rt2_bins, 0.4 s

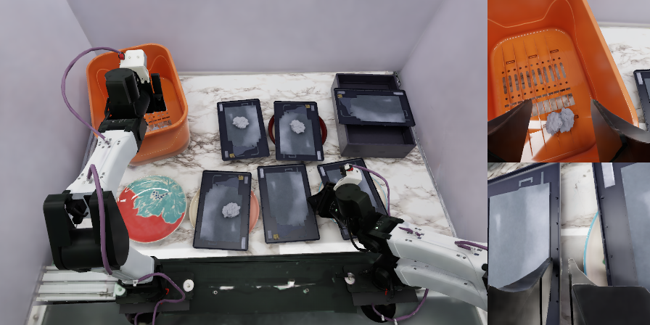R 224 -153 39, 79 28 -55, 3 -91 -42, 18. L 482 318 228, 94 2 -34, 3 -100 0, 65. Camera -102 76 851, 49 -2 -87, -4 -100 0

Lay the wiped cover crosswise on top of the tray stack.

0 127 130 129 129 127 129 255 128 128 128 128 128 128 65
